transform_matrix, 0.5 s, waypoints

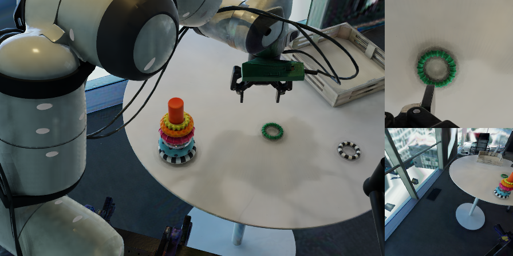R 550 -259 154, -2 -5 -100, -22 98 -5, 88. Camera -210 -283 881, 64 17 -75, 27 -96 0
matrix: -0.976 -0.216 -0.022 0.550 -0.215 0.975 -0.054 -0.259 0.033 -0.048 -0.998 0.154; gripper: 0.088

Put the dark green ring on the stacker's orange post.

matrix: -0.976 -0.217 -0.001 0.584 -0.217 0.976 -0.001 -0.309 0.002 -0.001 -1.000 0.057
